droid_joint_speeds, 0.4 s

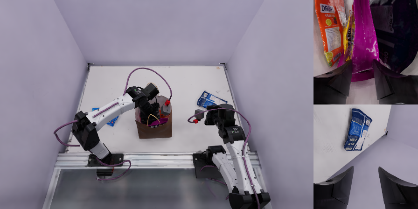R joints 4 34 38 -44 3 -87, 230 -332 200, 76 0 -65, 65 0 76, 55. L joints -47 93 82 -66 19 38, 190 49 167, -9 -39 -92, -99 -1 11, 44. Camera -163 14 969, 49 -1 -87, -1 -100 1

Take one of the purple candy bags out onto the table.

[0.00, 0.00, 0.00, 0.00, 0.00, 0.00, 0.37, 0.00, -0.01, -0.01, 0.00, 0.00, 0.00, 1.00]
